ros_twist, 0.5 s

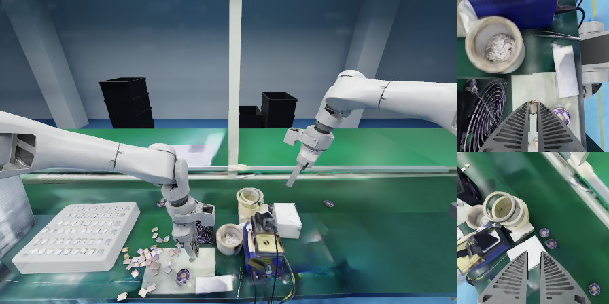R 470 -220 218, 15 22 -96, 82 -57 0, 23. L 290 142 46, 0 -11 -99, -100 5 -1, 14. Base. Camera -123 27 652, 89 0 -46, 0 -100 0

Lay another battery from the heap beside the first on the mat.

right_twist: {linear: {x: 0.000, y: 0.000, z: 0.000}, angular: {x: 0.00, y: 0.00, z: 0.00}}
right_gripper: {position: 0.023}
left_twist: {linear: {x: 0.001, y: -0.064, z: -0.018}, angular: {x: 0.00, y: 0.00, z: 0.17}}
left_gripper: {position: 0.011}
cmd_vel: {linear: {x: 0.000, y: 0.000}, angular: {z: 0.000}}
